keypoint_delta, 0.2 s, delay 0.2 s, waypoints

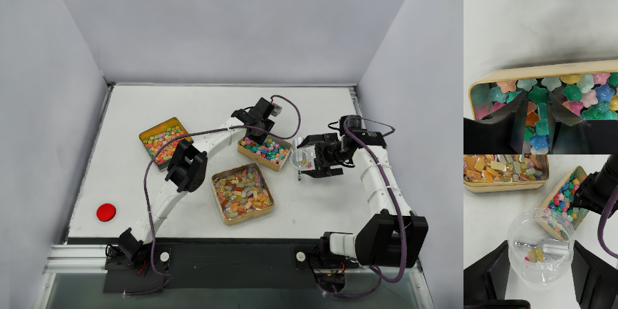R 242 770 450, -31 88 35, -14 -40 90, 73. L 117 914 626, 33 83 45, 81 0 -59, 20. Camera 943, 1 86 52, 100 -1 0

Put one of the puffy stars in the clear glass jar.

R500501499493483538506516464 L495421494516477523524479518
